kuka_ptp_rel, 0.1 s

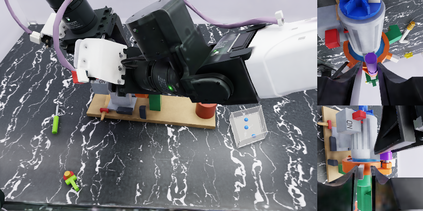R joints 63 90 57 3 14 -49, 265 67 171, 60 64 -48, 67 -7 74, 22. L joints -23 95 86 -65 10 -107, 314 105 180, 19 -27 -94, 97 -10 23, 27. Camera -104 -8 483, 67 5 -74, 6 -100 -2

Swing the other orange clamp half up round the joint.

R: PTP_REL {A1 0.35, A2 -1.07, A3 -0.46, A4 -0.66, A5 0.28, A6 0.19}
R: GRIP(21.7)
L: PTP_REL {A1 -0.06, A2 -0.16, A3 1.11, A4 -1.25, A5 -0.20, A6 0.10}
L: GRIP(27.9)
